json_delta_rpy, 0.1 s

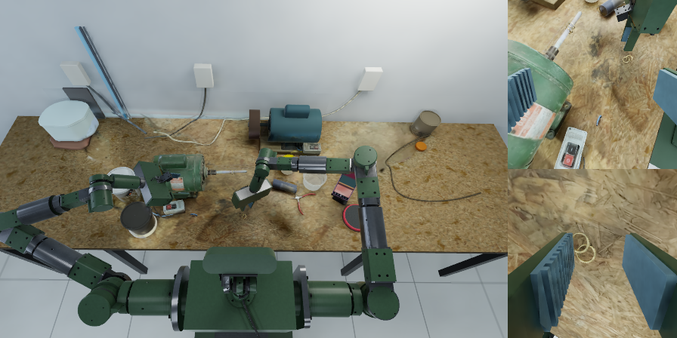R 392 -6 54, -4 20 -98, 51 -84 -19, 34. L 381 233 258, 33 -63 -70, -88 -47 0, 86. Camera -105 -18 1169, 52 -2 -85, 1 -100 2

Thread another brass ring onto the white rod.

{"right": {"position": {"x": -6.2, "y": 3.2, "z": -2.4}, "rotation": {"roll": -1.2, "pitch": -2.1, "yaw": 3.7}, "grip": 0.38}}
